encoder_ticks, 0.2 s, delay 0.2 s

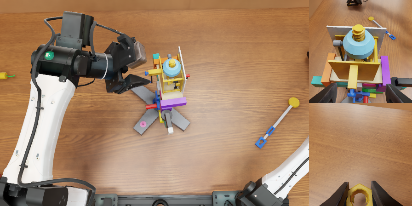R joints -44 149 114 -19 -49 -41, 516 -574 49, 82 26 -51, 29 -96 -2, 25. L joints -10 90 94 -66 52 56, 314 57 328, 14 -83 -55, -99 -16 0, 54. Camera 21 36 913, 34 -1 -94, -2 -100 0
1543,3740,3344,1834,1494,1577,25,1931,3069,3120,1292,2641,2686,54

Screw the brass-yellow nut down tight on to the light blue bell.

1578,3559,3259,1658,1438,1454,0,1931,3069,3120,1292,2641,2686,53
